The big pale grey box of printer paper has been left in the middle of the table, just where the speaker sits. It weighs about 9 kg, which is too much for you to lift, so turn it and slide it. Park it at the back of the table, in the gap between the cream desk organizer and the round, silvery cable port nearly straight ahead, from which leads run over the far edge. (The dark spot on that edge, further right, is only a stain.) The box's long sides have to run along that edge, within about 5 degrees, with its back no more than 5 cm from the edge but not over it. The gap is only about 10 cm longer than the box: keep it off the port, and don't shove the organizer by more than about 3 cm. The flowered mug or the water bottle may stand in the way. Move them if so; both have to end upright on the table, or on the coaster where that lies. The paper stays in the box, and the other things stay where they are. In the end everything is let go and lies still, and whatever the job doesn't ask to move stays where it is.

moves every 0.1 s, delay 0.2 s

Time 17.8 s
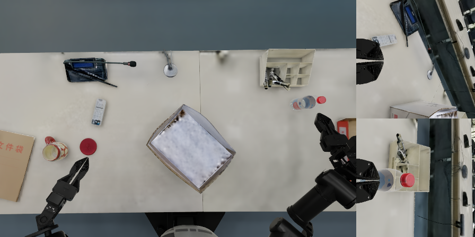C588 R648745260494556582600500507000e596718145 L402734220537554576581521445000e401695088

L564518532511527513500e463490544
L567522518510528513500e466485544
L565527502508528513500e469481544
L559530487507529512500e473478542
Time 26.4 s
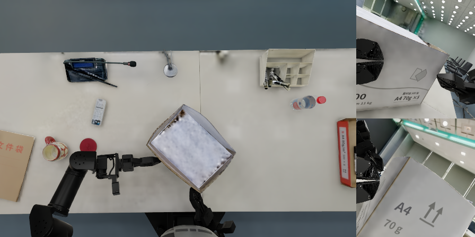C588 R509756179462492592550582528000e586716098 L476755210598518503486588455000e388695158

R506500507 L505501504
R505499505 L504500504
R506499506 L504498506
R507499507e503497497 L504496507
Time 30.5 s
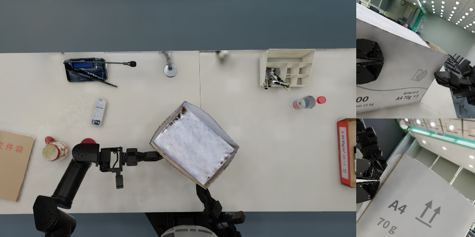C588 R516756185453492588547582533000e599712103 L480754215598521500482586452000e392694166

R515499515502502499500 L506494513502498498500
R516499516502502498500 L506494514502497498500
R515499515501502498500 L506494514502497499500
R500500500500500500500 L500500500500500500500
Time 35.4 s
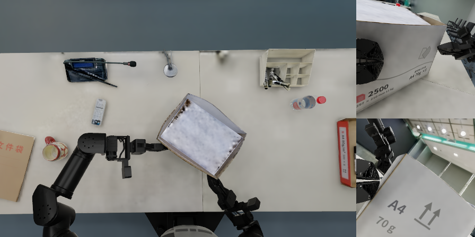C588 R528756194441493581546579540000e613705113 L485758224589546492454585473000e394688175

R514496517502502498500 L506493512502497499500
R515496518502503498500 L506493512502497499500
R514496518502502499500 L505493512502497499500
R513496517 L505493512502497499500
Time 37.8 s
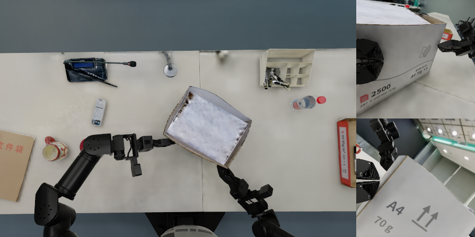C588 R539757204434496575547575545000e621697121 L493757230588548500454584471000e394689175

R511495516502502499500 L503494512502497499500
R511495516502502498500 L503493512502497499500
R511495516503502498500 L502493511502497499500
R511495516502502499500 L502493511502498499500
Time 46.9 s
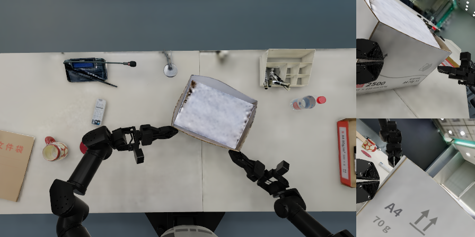C588 R552756220421507561546572552000e628687132 L495757243594533509482570431000e403697177

R514494521503503497500 L503493512502497499500
R514493522503503498500 L503493512501497499500
R515493522503503498500 L503493512
R515493523503503498500 L503493511
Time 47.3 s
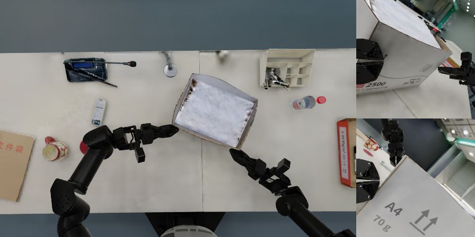C588 R554757221421508560547571552000e629686133 L496757244594533511483570431000e404697178

R515493523503503497500 L504493511
R514492523503503497500 L504493511501498499500
R514492523503503497500 L504493511501498499500
R514492523503503498500 L504493510501498498500
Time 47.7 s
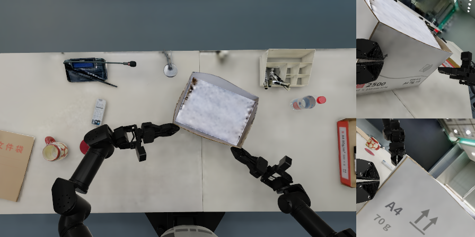C588 R555757223420510559547571553000e629686134 L497757246594533511483570431000e404697178

R514491523503503498500 L504493510502498498500
R514491523503503498500 L503493510502498499500
R514491524504503497500 L503493510
R514491524504503497500 L504493510501498499500
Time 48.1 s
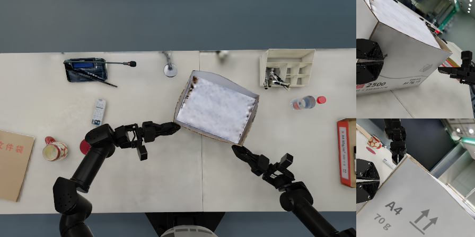C588 R556757225419512558548570553000e629685135 L498757247594533512484571431000e405697179

R514490524503503498500 L504493510501497498500
R514490524503503498500 L504493509501498498500
R514490524504503498500 L504493509
R514490524504503498500 L504493509501498499500
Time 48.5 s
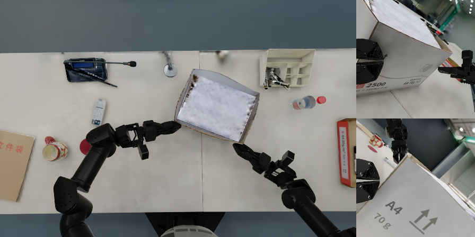C588 R558757227419513557549569553000e629685136 L499757249593533513485571431000e406697179

R513490524504504498500 L503493509
R512489523504503498500 L503493509
R512489523504503498500 L503493509
R513489524504503498500 L504493509
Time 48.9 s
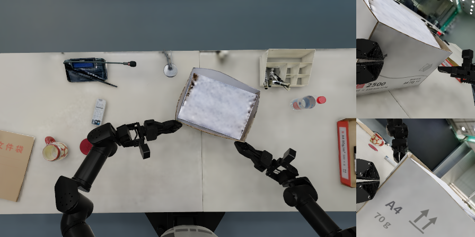C588 R559758229419515556549568554000e629685137 L500757250593533514485571431000e406698180

R512489524503503498500 L503493509501498499500
R512489524503503498500 L503493509501497499500
R512489524504503498500 L503493509501498498500
R512489524504503498500 L503493509
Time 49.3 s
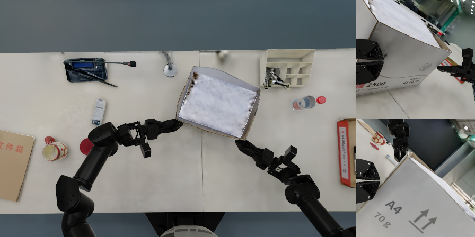C588 R561758231418517555550568554000e629685138 L501757251593533515486571431000e407698180

R512489524504503498500 L503494509501498499500
R512489524504503498500 L503494509
R511489523504503498500 L503494508
R511488523504503498500 L503494508
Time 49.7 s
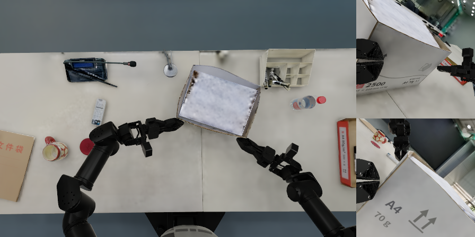C588 R562758234418518554551567555000e629685139 L502757252593533516487571431000e408698181

R511488523504503498500 L503494509502498499500
R511488523504503498500 L503494509502498499500
R511488523504503498500 L503494509
R511488524504503498500 L503493509
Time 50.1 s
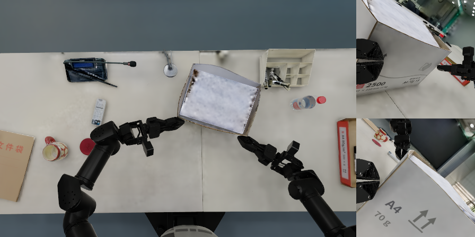C588 R563758235418520554552565555000e629685140 L502757253593533517487571431000e409698181

R511488524504503498500 L503493509501498499500
R510488523504503499500 L503494509501497499500
R510488523504503499500 L502494509
R510488522504503498500 L502494508
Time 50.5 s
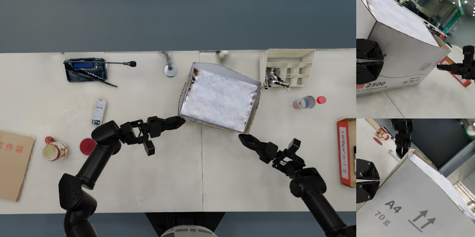C588 R564758238418522553553564555000e629684141 L503757254593533518487571431000e409698181

R510488522504503498500 L502494508
R509487521504503499500 L501494507
R509487521504503499500 L501494507
R509488521504503499500 L501494508
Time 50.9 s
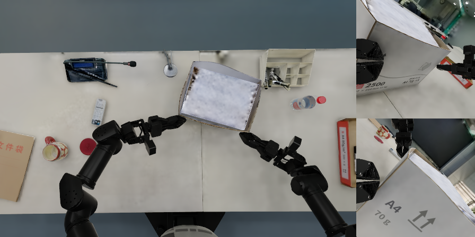C588 R565758239418523552554564556000e628685142 L504757255592533519488572431000e410698182

R509488522504503499500 L501494508
R509488521504503499500 L501494508
R508487520504503499500 L501494507501498499500
R508487519504503499500 L501494507
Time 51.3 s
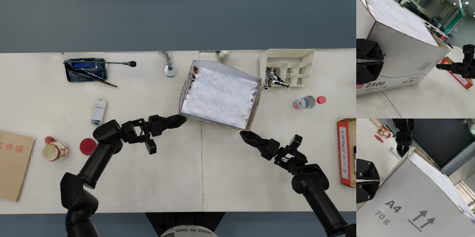C588 R566758241418524552554563556000e628685143 L505757256592533519488572431000e411698182

R508488519504503499500 L501494507
R508488520504503499500 L501494507
R509487520504503499500 L501494508
R508487520504503499500 L501494507
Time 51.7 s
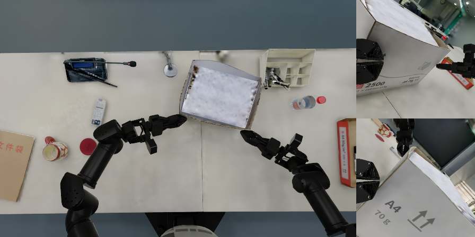C588 R566758242418525551554563556000e628685143 L505757257592533519488572431000e411698182

R508487520504503499500 L501494507501498499500
R507488518504503500500 L500494507
R506489516504503500500 L500494506
R506489514504503500500 L499494506
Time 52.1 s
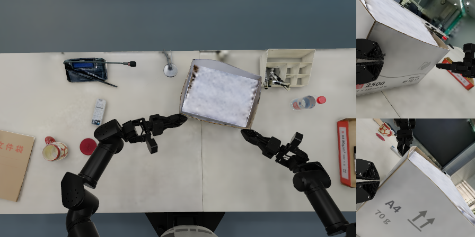C588 R567758243418526551555562556000e628685144 L506757257592533519489572431000e411698182

R505489514504503500500 L499494506
R505489514503503500500 L499494506
R506489514503503500500 L499494506
R505489514503503500500 L500495505
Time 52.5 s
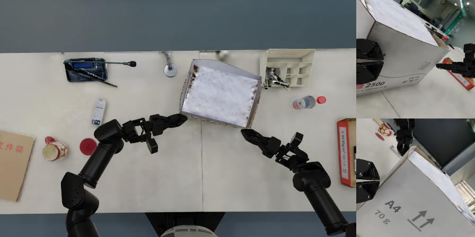C588 R567758243418526551555562556000e628685144 L506757257592533520489572431000e411698182

R505489514503503500500 L500495505
R505489514504502500500 L499494505
R505489514504502500500 L499494505
R506489514503503500500 L500495505
R505489514503503500500 L500495505
R505489514503503500500 L499495505
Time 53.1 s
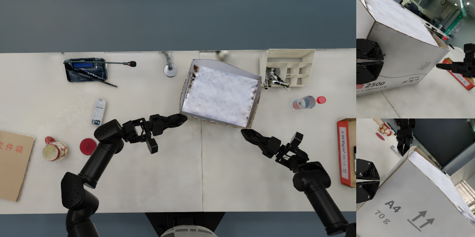C588 R567758243418526551555562556000e628685144 L506757257592533520489572431000e411698182

R505489514503503501500 L499495505
R505489514504503501500 L499495505
R506489514504503500500 L499495505
R506489514503502500500 L499495505
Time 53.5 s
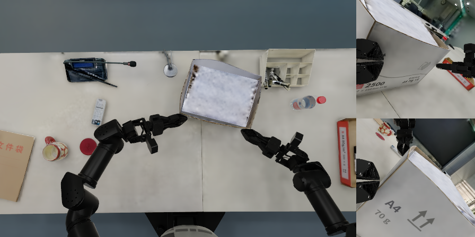C588 R567758243418526551555562556000e628685144 L506757257592533520489572431000e411698182

R505489514503502500500 L499495505
R505489514504503500500 L499495505
R505489514504503500500 L499495505
R506489514503503500500 L499495505
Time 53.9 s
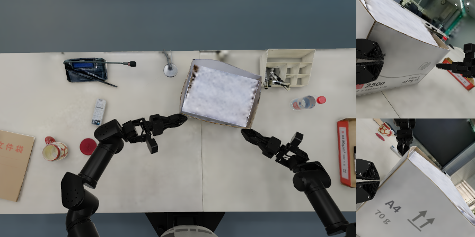C588 R567758243418526551555562556000e628685144 L506757257592533520489572431000e411698182

R506489514503503500500 L499495505
R505489514503502500500 L499495505
R506489516503502500500 L500495506
R506489517504503500500 L500495506
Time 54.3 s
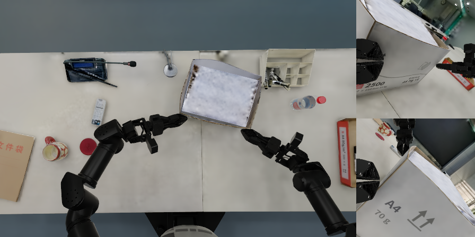C588 R567758243418526551555562556000e628685144 L506757257592533520489572431000e411698182

R507488519504503499500 L501495507
R507488521503503498500 L501495508
R508488522503503498500 L502495508501498499500
R508487523504503498500 L502495508
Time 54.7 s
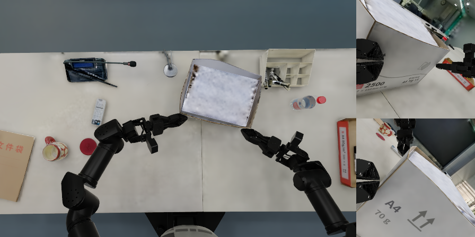C588 R567758243418527551555562556000e628685144 L506757258592533520489572431000e411699183

R508487522504502499500 L502495507
R508487522504502499500 L502495507
R508487522504503498500 L502496507
R508487522504503498500 L502496507501498499500
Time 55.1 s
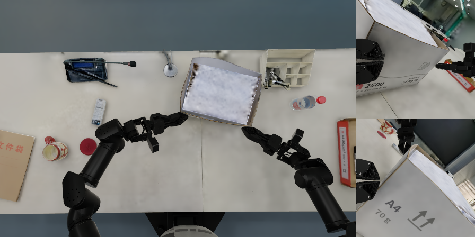C588 R568758246418529550556561556000e627685146 L507756259592533521490572431000e412699183

R508487522503502498500 L502496507
R508487522503502499500 L502496507
R508487522504503499500 L502496506
R508487522504503499500 L501496506
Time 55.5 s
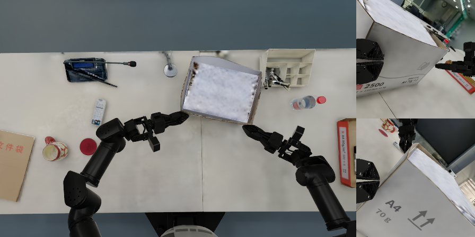C588 R569758248419532549557560556000e627685148 L508756260592532522491572432000e413699184

R507487521504503498500 L501496506
R507487522504503498500 L501497507500498500500
R507487521504502498500 L501497507
R507487521504502499500 L502497506
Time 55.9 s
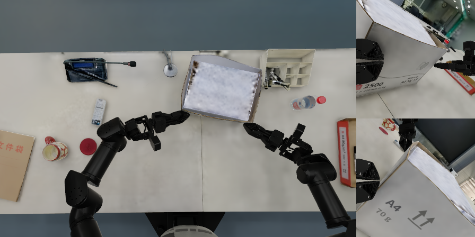C588 R570758250419533549558559556000e627685149 L508756261592532522491572432000e414699184

R507487521504503499500 L501497506
R507487521504503499500 L501497506
R507487521504502499500 L501497507
R506487521504502498500 L501497507501498499500
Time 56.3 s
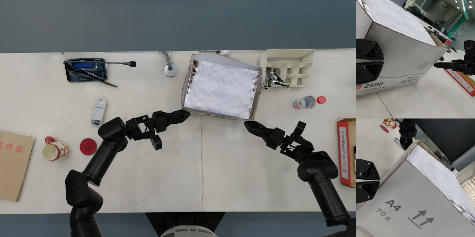C588 R571758252420535548559558556000e626685150 L509756262592533523491572431000e415699184

R506487520503502498500 L501497507
R506487520503502499500 L501497506
R506487520504502499500 L501497506
R505488520504502499500 L501497506
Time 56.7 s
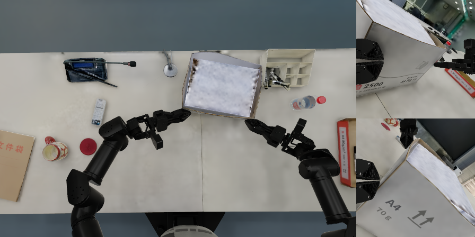C588 R572758254420538547560557556000e626685152 L510756263592532524492573432000e416699185

R505488519504502499500 L501497506500498500500
R505488519504502499500 L500497506
R504488519503502499500 L500497506
R504488519503502499500 L500497506
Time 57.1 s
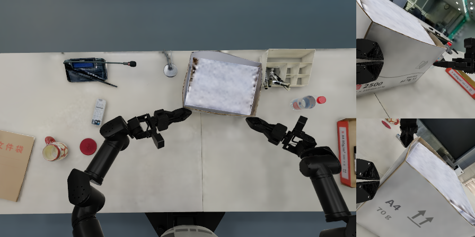C588 R573758256421539547561556556000e625685153 L511756264591533525493572431000e416699185

R504488519504502499500 L501497507
R504489519504502499500 L501497507
R504489518504502499500 L500497507501498500500
R504489518503502499500 L500497506
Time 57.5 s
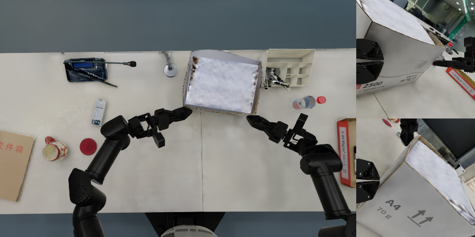C588 R574758258422541547562555556000e624685155 L512756265591533525493572431000e417699186

R503489517503502499500 L500497506
R503489518504502498500 L500497506
R504489518503502498500 L501497506
R503489518503502499500 L501497507
